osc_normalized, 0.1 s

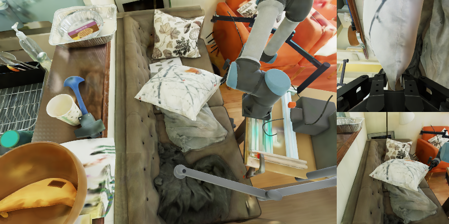R 162 -253 260, 52 85 -8, 0 -10 -100, 20. Camera 364 574 1199, 10 -48 -87, -98 -21 0

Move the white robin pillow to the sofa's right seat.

[0.021, -0.031, -0.011, 0.005, -0.001, -0.055, 1.00]
